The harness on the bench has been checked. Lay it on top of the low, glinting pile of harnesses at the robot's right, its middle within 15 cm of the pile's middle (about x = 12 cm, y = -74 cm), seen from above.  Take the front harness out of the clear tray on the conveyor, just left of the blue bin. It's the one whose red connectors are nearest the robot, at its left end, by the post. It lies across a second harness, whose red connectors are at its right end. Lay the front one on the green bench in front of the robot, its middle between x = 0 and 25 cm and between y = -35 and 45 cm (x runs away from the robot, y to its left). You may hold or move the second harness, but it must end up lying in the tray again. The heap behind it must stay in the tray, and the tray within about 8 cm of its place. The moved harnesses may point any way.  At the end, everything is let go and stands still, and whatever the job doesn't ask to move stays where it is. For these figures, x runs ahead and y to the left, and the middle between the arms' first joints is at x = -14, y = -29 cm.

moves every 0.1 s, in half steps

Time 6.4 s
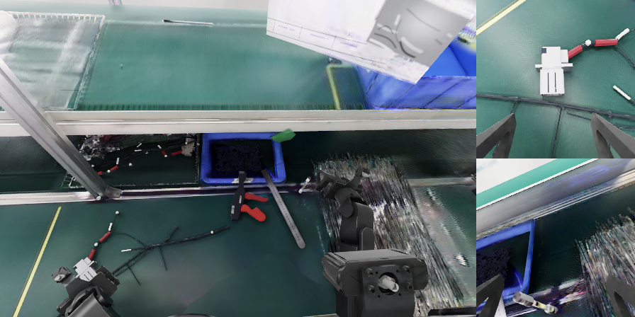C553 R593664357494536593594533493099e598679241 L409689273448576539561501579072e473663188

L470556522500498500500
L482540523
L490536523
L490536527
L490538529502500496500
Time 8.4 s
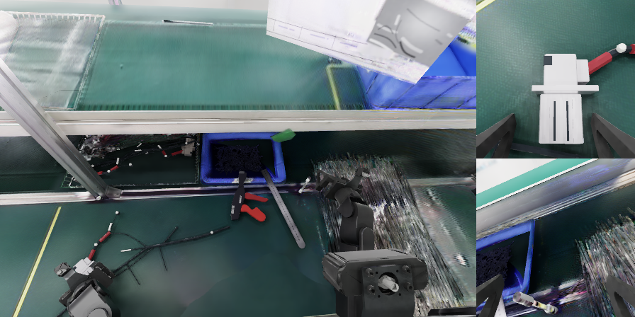C553 R593664357494536593594533493099e598679241 L399705279447576537559501581072e468667197

L509502511
L506504502
L504504502
L504502500
hold
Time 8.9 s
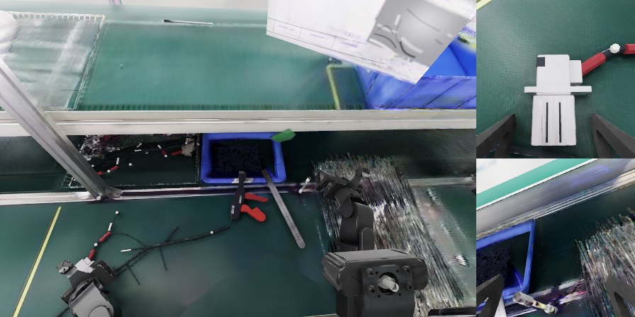C553 R593664357494536593594533493099e598679241 L399705280448576538560501580072e468667198

hold
L500500500500500500494
L500500500500500500494
L500500500500500500489
L500500500500500500489
L500500500500500500489
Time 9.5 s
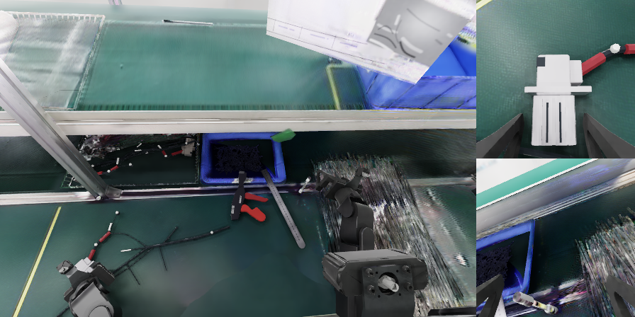C553 R593664357494536593594533493099e598679241 L399705280448576538560501580055e468667198

L500500500500500500489
L500500500500500500489
L500500500502500500489
L500500500500500500489
L502502498500500498489
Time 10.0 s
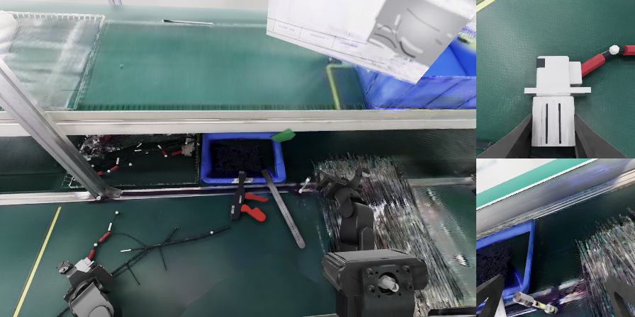C553 R593664357494536593594533493099e598679241 L399705280447576538560501580034e468667198

L502500500500500498489
L500500498500500500489
L500500500500500500489
L500500498500500500494
L500500500500500500494
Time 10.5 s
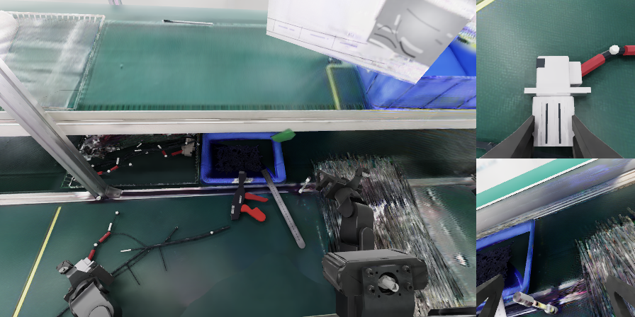C553 R593664357494536593594533493099e599679241 L399705280447576538560501580032e468667198

R495494488498494498500 L504486502500500500494
R490488473498488496500 L509470507500500500505
R488476455499482490494 L517448517
R483476438497478486494e567490463 L520426528504502504500
R473472438499472486489e573488466 L530416547508508505500
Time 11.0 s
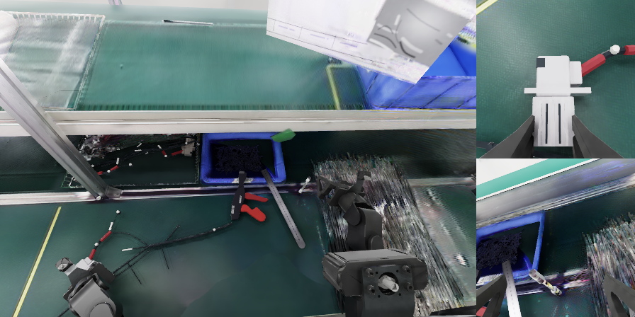C553 R589660349483539591596528506092e605678237 L403699281450579535559502581032e467667198

R469474437497468484491 L536420555509510507500
R462482445495470486489 L543434560507514507500
R454488448497466484494 L549446562506518504500
R447498456495464484493 L553458565506518504500
R451506460493466483495 L555466565508520505500
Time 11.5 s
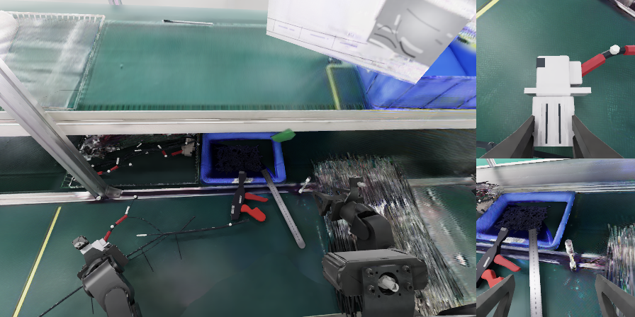C553 R579658337464547581593516532076e618675234 L413689292453578541568502574032e467669203

R445508465495466486493 L557470565508520503500
R444512467495466484500 L557476561504520502500
R442512471495464486494 L559476563506520502500
R442510477497464486500 L559476561506520502500
R445510483497466484494 L561476559506520500500
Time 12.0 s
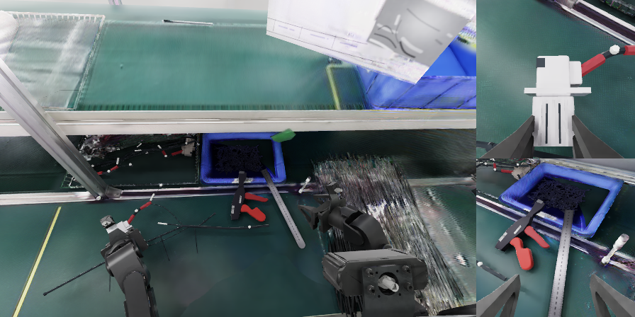C553 R564662328448556564581508558067e624674239 L427687305460578548579502562032e466671210

R443516481495466484500 L561476561506520500500
R443518481495466486494 L559476561506518502500
R443520481493466485500 L559476561506520502500
R445520481493466483495 L561478559506520500500
R443518481495466484500 L558478557506518500500
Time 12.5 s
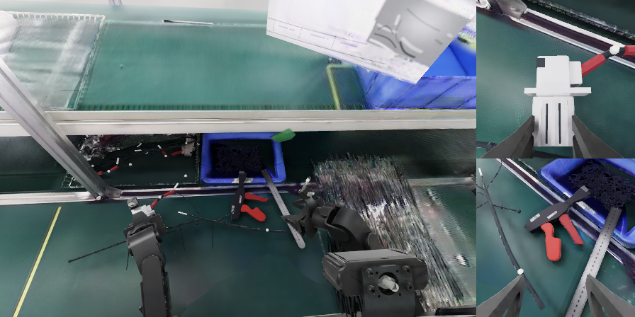C553 R550666322440567544561502580058e625673251 L440685318469578555587501549032e466673219

R468512493499480490500e520486552 L537484539504512500500
R472512494497482492500e524484552 L533486535504510500500
R475518488497478486500 L531488533502510502500
R465512491497478490500 L539486539504512500500e494502530
R476506494498486496500 L524492526502508500500e492500519
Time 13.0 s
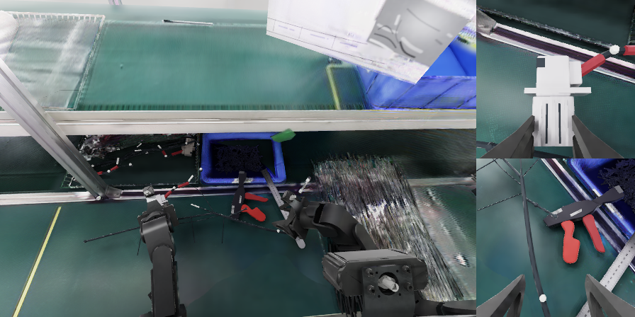C553 R542669319439573531546501589058e627671262 L449682326474577558592501540032e466674225

R482506499498490496494e515484541 L517498517500506502500
R480506494498490494494e516480545 L512496519502506502500
R486508497501488490495 L516494523502506500500
R490508497498490494500 L512494519
R488508497498492496500 L511494517502504500500
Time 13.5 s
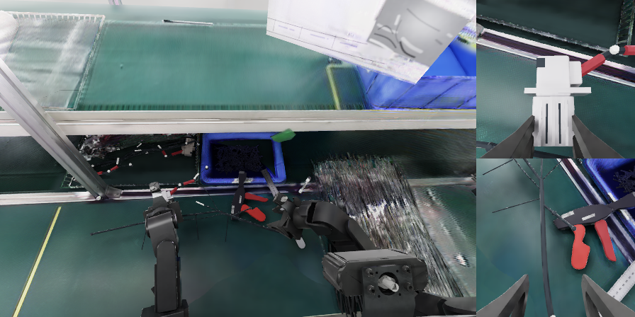C553 R538670318439575525539501592051e628668269 L452682329476577559593501537032e466674228

R488506499500492496500e515480537 L513496515502506502500e491498511
R486504497500492496500e517476543 L515498515
R496508500501490492500 L513496517500504500500
R498506502498496496500 L503494514
R500506502 L499494510
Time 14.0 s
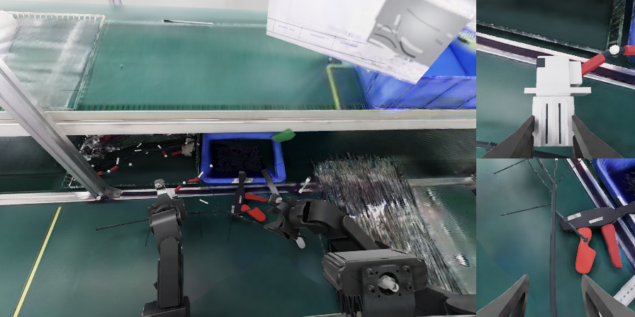C553 R535670317439576521534501594051e630666275 L455682331478577560594500534032e466674230

Re509490515 L500498504
Re509490515 L500498504
R506502502 L500498504
R504500504 L500498504
R504500504 L498498504
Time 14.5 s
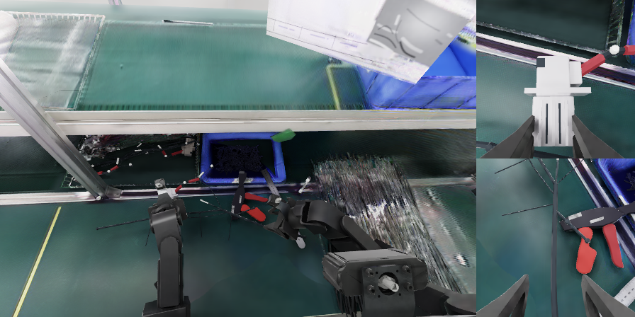C553 R535670317439576521534501594051e630665276 L455682332478577560594500534032e466674230

R504500504
hold
hold
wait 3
R492510501
R484518503
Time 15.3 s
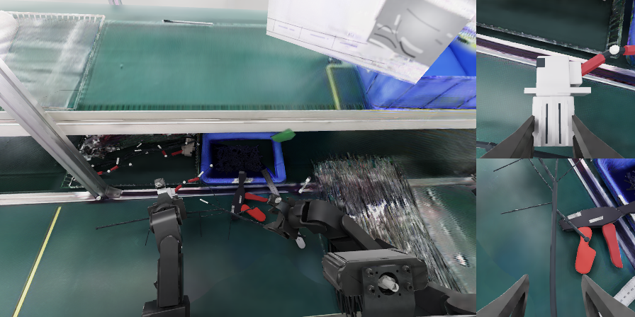C553 R535672317440577521534501594051e631665276 L455682332478577560594500534032e465674230

R473532506500500498495
R463538507500500500495e479504514
R456536502498498502494e473506516
R464532503
R467524505
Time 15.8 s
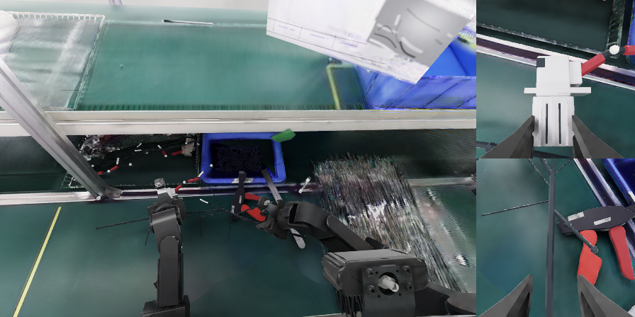C553 R530681320441578522534500594043e628665278 L455682332478577560594500534032e465674230

R474512500
R478508500
R478506500
R476508500
R478506500
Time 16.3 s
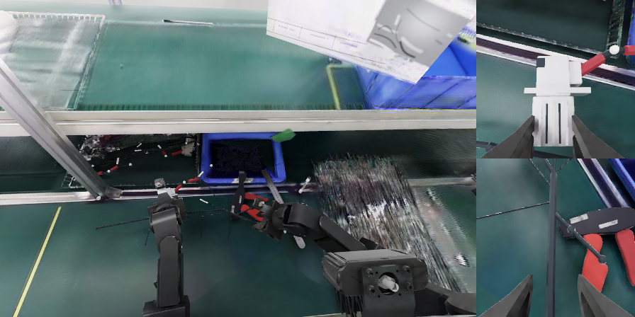C553 R527684320441578521534500594043e625666278 L455682332478577560594500534032e465674230

R478506500
R476506500
R478504498
R482500499502500502494
R486496499502500502494
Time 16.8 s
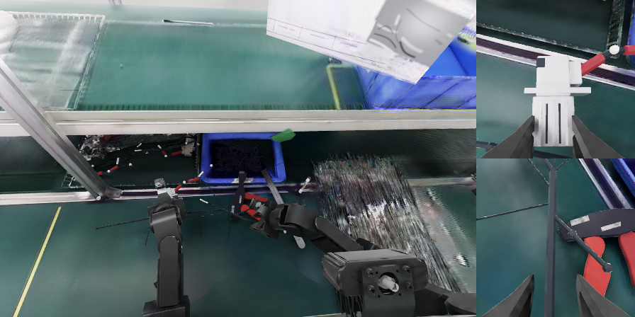C553 R526686321441578522535499594039e624666279 L455682332478577560594500534032e465674230

R484494495500498504488
R484494495500498504488
R486494495500498502488
R486494495500500502488
R488494497500500502488
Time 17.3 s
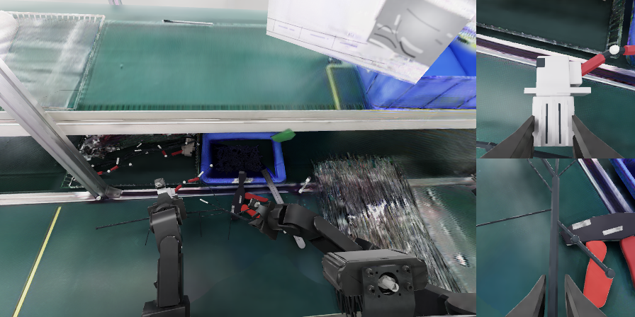C553 R524686321440577522534500594015e623667279 L455682332478577560594500534032e465674230

R494498498500498502490
R500500498500500500492
R502500500500500500494
R500498498500500500495
R502500498500500500495
R500500500500500500504
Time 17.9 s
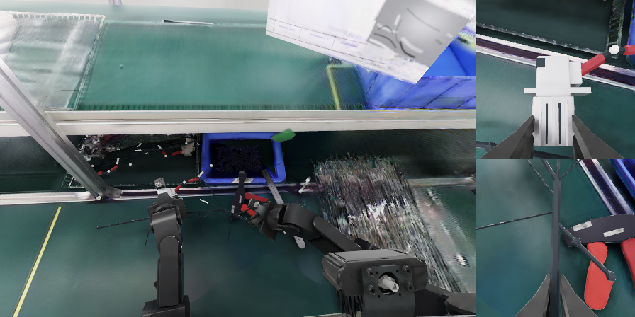C553 R524686321440577522534500594009e622667279 L455682332478577560594501534032e465674230

hold
hold
hold
L500498500500500500534
L500498500500500500534
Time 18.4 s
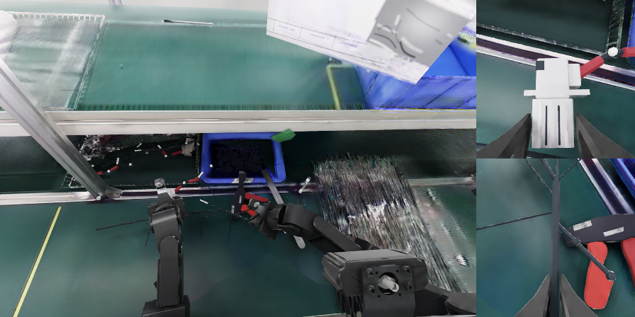C553 R524686321440577522534500594009e622667279 L455682332478577560594501534051e465674230

L500498500500500500522
L500500498500500500505
hold
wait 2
L503486492
L505472484
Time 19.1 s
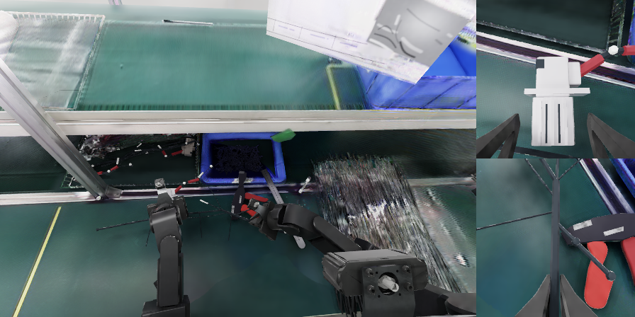C553 R524686321440577521534500594009e623667279 L455681331479578559594500534064e465674231

L506444480504504504500
L504424478503506510500
R516500499 L494428498502514522500
R532498501 L492442519502524530500
R558498503 L487460533499526532500e425468528
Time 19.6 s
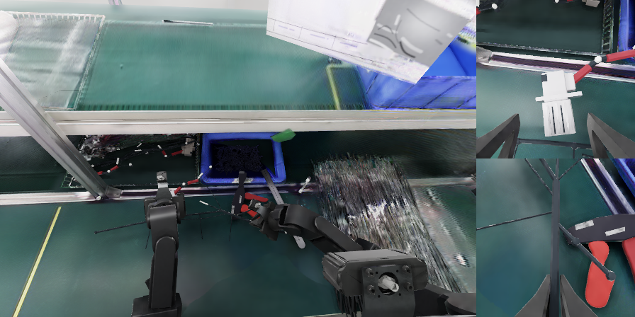C553 R525685320439577520532500595009e625666278 L455669331474575560596515523064e457671233

R582500507 L483474535497526532500e428464526
R590502505 L483486535495526534500
R584500503 L481494537493524532500
R582498503 L481500537491524531500
R582498503 L477498538491522531500
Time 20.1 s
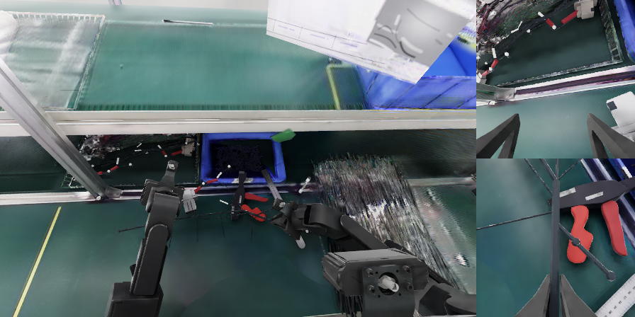C553 R543685321439577521533500594009e641659274 L451664339468569565591542499064e442662239

R584498503 L477502536491522531500
R584498503 L479504536491524531500
R584494503 L475508536491522533500
R584494501 L475508536493522534500
R582488501500504498500 L477512536491522531500
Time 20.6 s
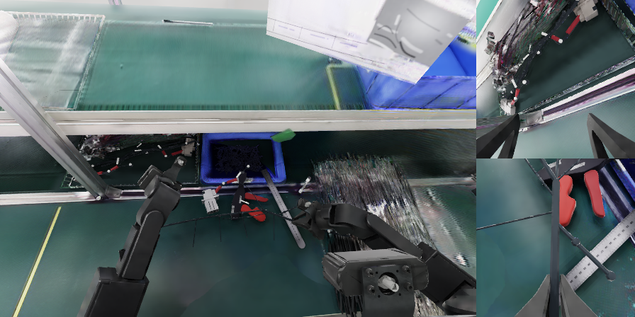C553 R561684321439577521533501594009e656650268 L447664348465562570572565479065e432653245

R582486503 L475516534491522531500
R580480501500506498500e553454464 L475516536491522531505
R580476501500508496500e549452464 L475520534491522531505
R574470498502506498500 L475520536491522531505
R574466500502506498500 L475524534491522533500
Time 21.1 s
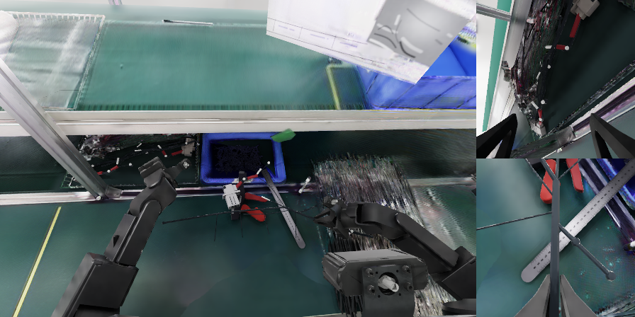C553 R579678321440576523537501593009e668638261 L443666358464555576544581462070e425645252

R574464500502508496500 L473522534491522533500
R570460498500508496500 L475526532489520531500
R567456495500506498500 L471522534491520531500
R568454500502508496500 L475522534492522529500
R569458496502510496500 L478518518492510519500
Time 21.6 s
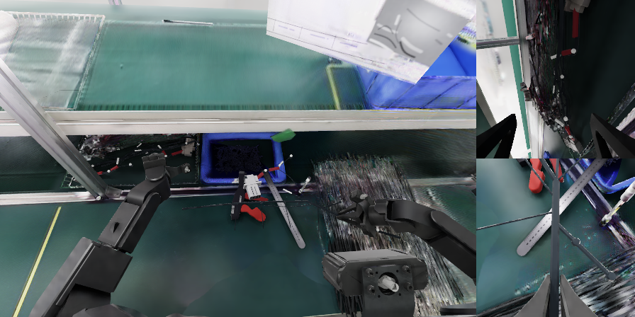C553 R594669321441576527543501590009e678620255 L439669366466549580513587452071e421638258

R567460491502512496500 L484512505496500506500
R568464483500516496500 L496508500
R568466479500516494500 L496508498
R567472471498518494500 L496508498
R560476473498520494500e513394467 L496508498
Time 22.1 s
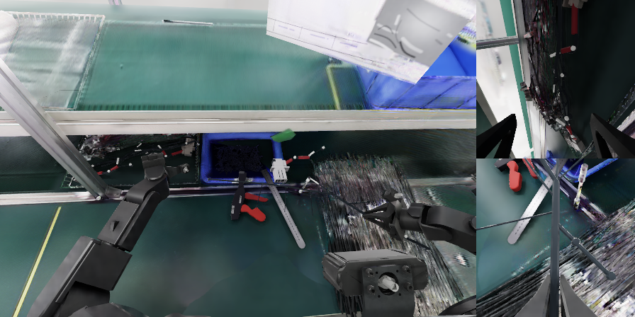C553 R611661318448577538559500581009e684596247 L438670367466550580512586451071e421637259

R538490471497508492500e504472456 L496506498
R532484479504520504500 L496504498
R550484472502530502500
R557488465504538504500
R553490460504536502500
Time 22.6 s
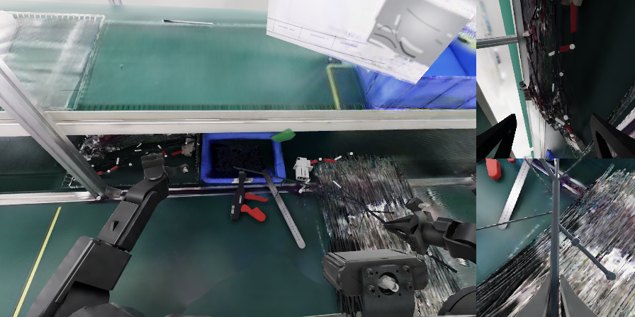C553 R623660310458577547575501566009e681602223 L437670366465550579512586451071e421637259

R552494456502536500500
R554496456502538500500
R552498454502538500500
R554500454500538498500
R552502454500536498500e443522413
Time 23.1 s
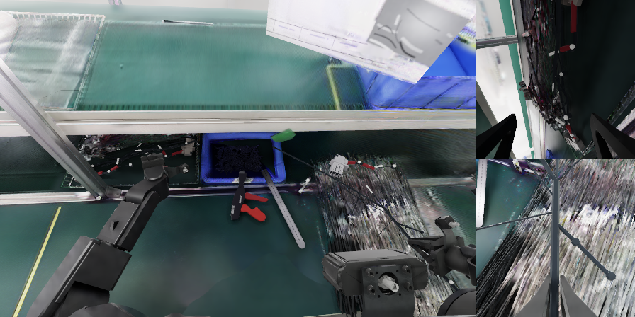C553 R637661299476577559593500538009e670608198 L437670366466550580512586451071e421637259

R552506456502536498500e440520419
R552516458502536500500
R550526458498530500500
R545542464498526500500
R545554468498522498500e461524467
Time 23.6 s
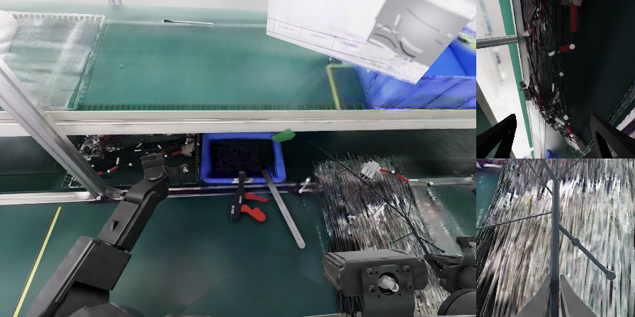C553 R649666290493576564599499513009e658613184 L437670366466550579512586451071e421637259

R533568471498516502500
R522570482500510502500
R515544493
R510538495498504502500
R510536497
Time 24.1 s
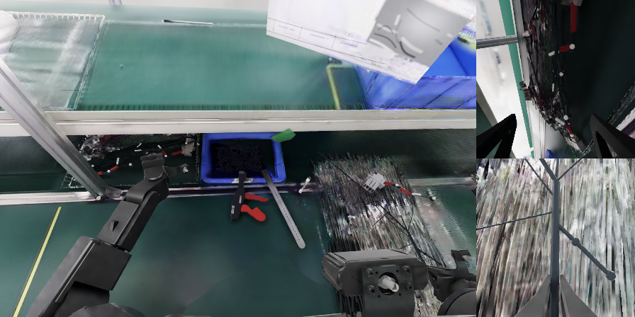C553 R653679286496577564600499507009e654617181 L437670366466550580512586451071e421637259

R510542495500504502500
R510532495
R506526498
R504522502
R502520502500504500500
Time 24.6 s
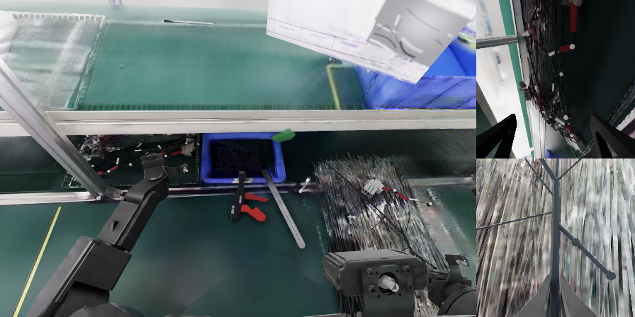C553 R654686285497577564600499506009e653620182 L437670366466550579512586451071e421637259

R502518500
R500516500
R502516502
R502516504
R502512504
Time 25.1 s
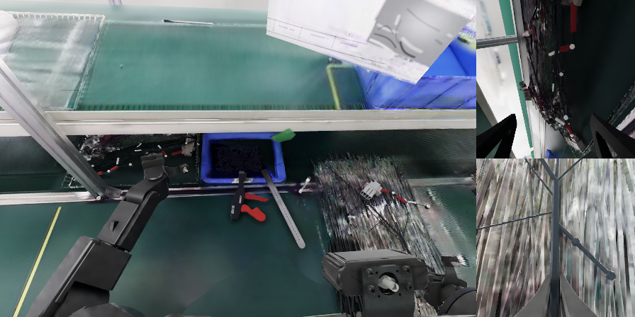C553 R654689284498577564600499504009e652622182 L437670366466550579512586451071e421637259

R502506502
hold
hold
hold
hold
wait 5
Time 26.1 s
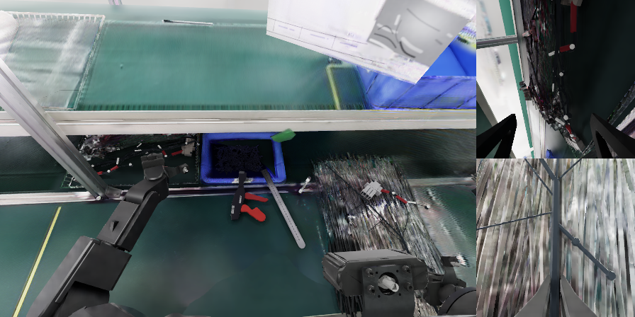C553 R655690285498577564600499504009e652623182 L437670366466550579512586451071e421637259

R500500500500500500526 L495508514
R500500500500500500526 L490516525
R500486500500500500518 L482526543500498502494
R500474500 L485528559502498500494
R500452500 L487536563500498496489
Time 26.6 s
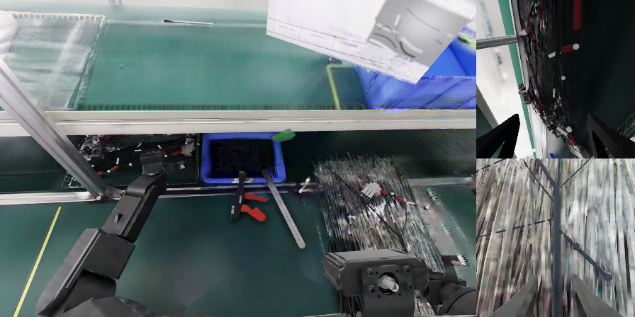C553 R654687285497577564600501504033e652622182 L433675374466549580510587451063e424638264

R504436502 L481540561498498498489
R509432507500498498509 L477540558498496500489
R511434517500496498509 L479538558498496498489
R516434529500494494514 L483538559498498498489
R516436529500496494510 L481536557500498500489
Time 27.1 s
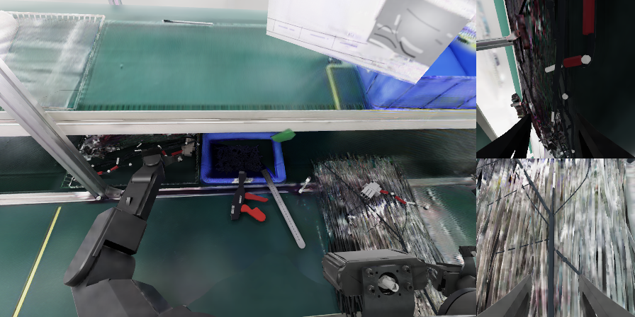C553 R656674289497577564600501502047e655617182 L427684388466549580511587451040e430638276

R509458519500496496506 L489524535498498500489
R507462515500496496510 L492526527496498500489
R509464513498498498510 L495520532500500500490
R510458519500496496506 L497518536500498498495
R505472514 L504512524
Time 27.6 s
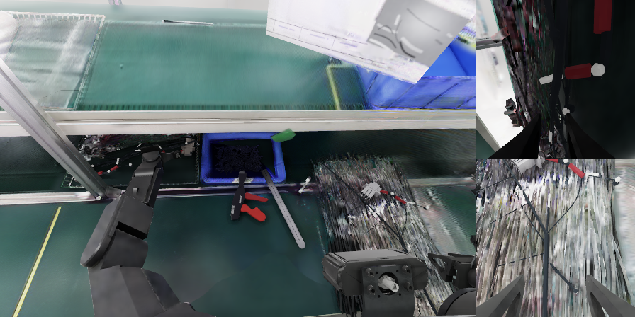C553 R659666293498576565600501503059e658615185 L423689395465550579512586451024e435637285

R502486506 L502510520
R500492500 L502508520
R500492500 L506508523
R500492500 L510506523
R498494502 L506506521
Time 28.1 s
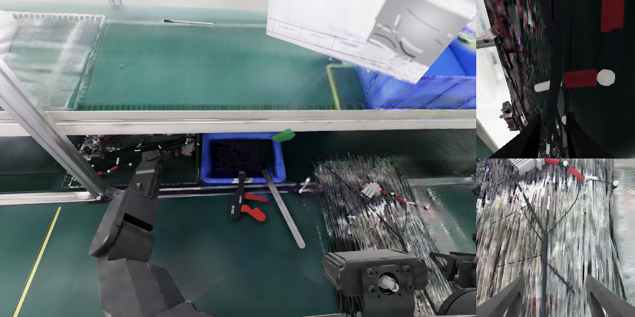C553 R659665293498576564600500504059e659614185 L421692398465550579512586450024e438636289

L506506521
L506504521
L511504515
L513504509
L515502507
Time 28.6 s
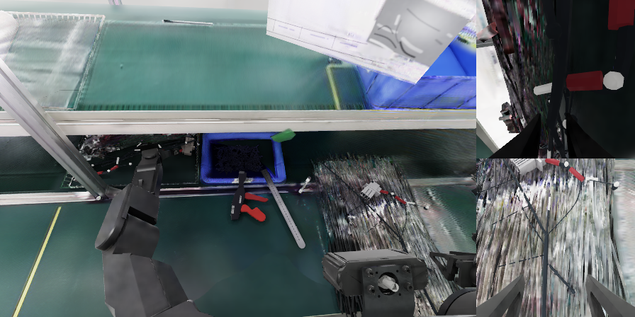C553 R659665293498576564600500504059e660613185 L420692400464550579512586451024e440634292

L513502507
L515502507
L514502505
L514502505
L512502503
L512502503
L512502503
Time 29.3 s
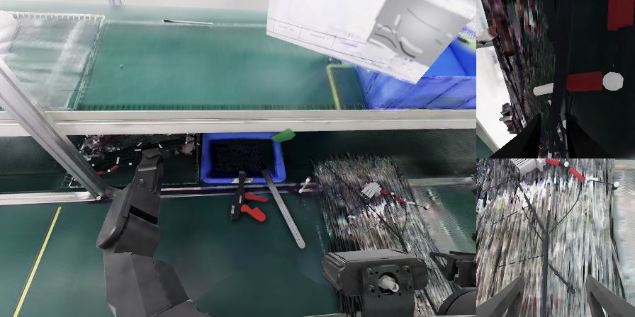C553 R659665293498576564600500504059e660613185 L421692400464550579512586451024e441634293

L510500503
L508502503
L508500503
L506500502
hold
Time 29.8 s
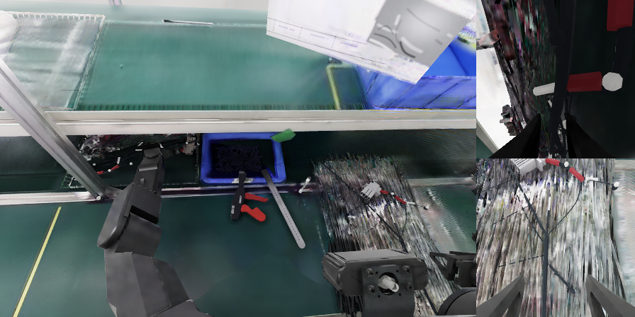C553 R659665293498576564600500504059e660613185 L422692401465550579512586451024e441635293

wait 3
L500500500500500500495
L500500500500500500495
L500500500500500500493
L494498498500500500493
L492496499502498502493
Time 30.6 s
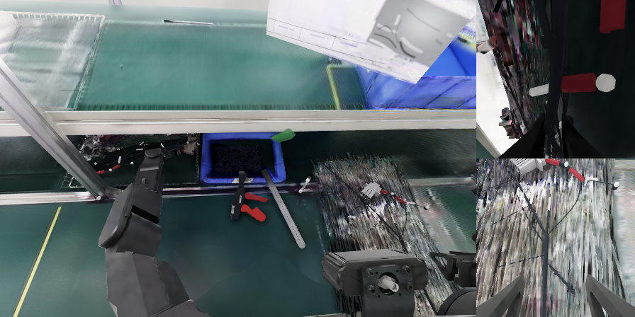C553 R659665293498577564600500504059e660613185 L423693401466551579512586450015e442635293

L490496497502498502494
L490498497500498500494
L488498497500498500495
L486498497500498502506
L490498497
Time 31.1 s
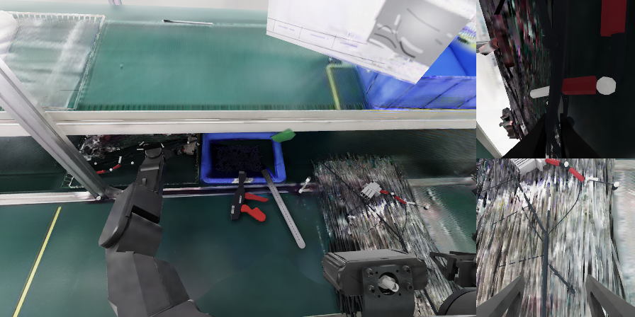C553 R659665293498577564600500504059e660613185 L423693401466550579512586451012e442635293

L492498497
L496484498
L496468498
L498440500
L500424500
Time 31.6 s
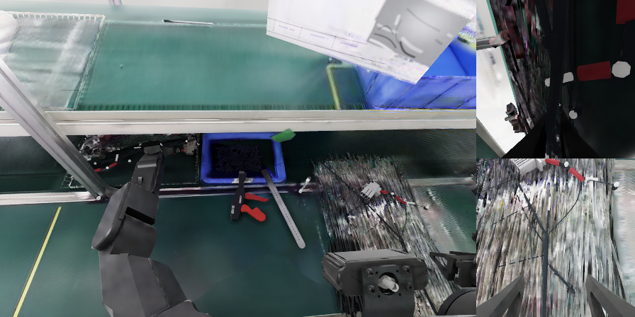C553 R659665293498577564600500504059e660613185 L422687400463552577511585448012e439633292

L508416505506502497500
L509414507508502497500
L505434508508500497500
L497458508508498495500
L494476505506498495500
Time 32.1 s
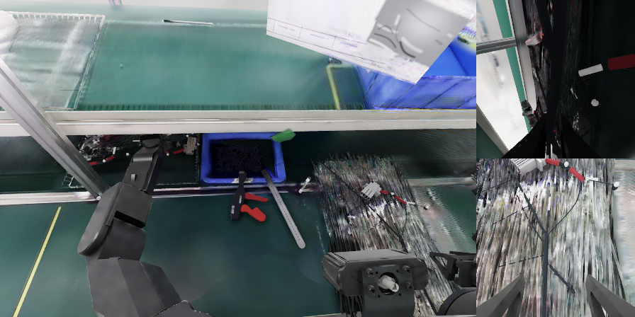C553 R659665293498577564600500504059e660613185 L424678400465551578509585448012e434631289

L492476505506498495500
L492478505506498495500
L492478505506496495500
L492484503
L496490502
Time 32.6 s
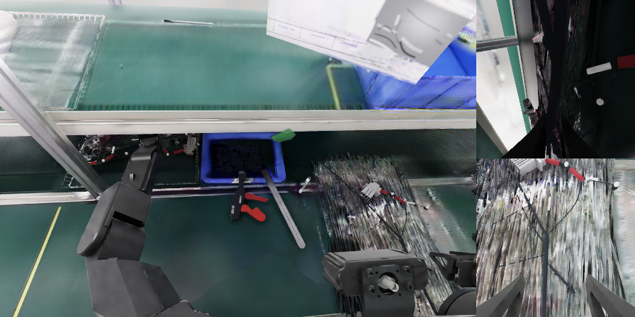C553 R659665293498577564600500504059e660613185 L424676400465551579511586450012e434631288

L498492502
L498494502
hold
hold
L518498503
L534498505
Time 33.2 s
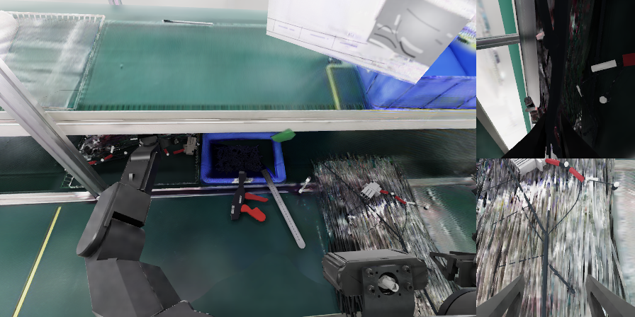C553 R659665293498577564600500504059e660613185 L423675400463550579512586451012e434631288

L563502509
L585508511
L605512513498506498500
L606516509498506498500
L598516506498506498500
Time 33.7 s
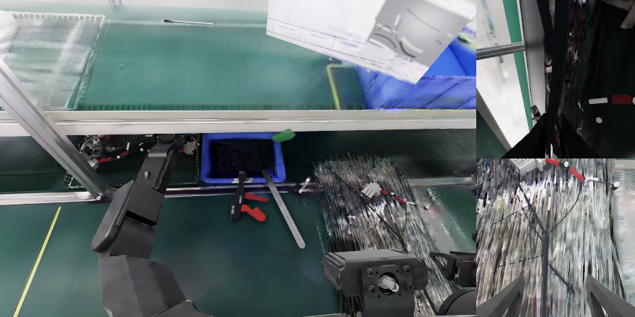C553 R659665293498577564600500504059e660613185 L439673403463548579511587452012e440634291

L594518506496504498500
L596516506
L600516506498506498500
L600516506498506498500
L596520504
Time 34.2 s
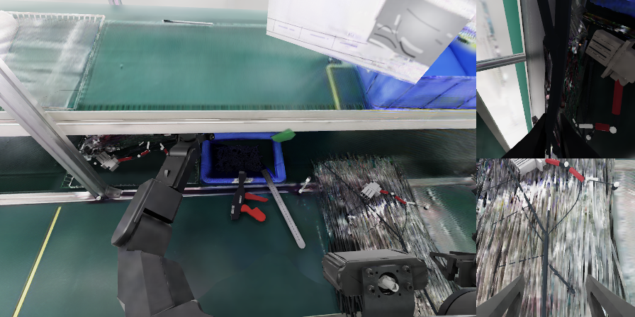C553 R659665293498577564600500504059e660613185 L457673405463549579513587452012e447638295

L597520494496506500500
L598518484496506502500
L583520461498506502500
L575524442498506500500
L554524426496508500500
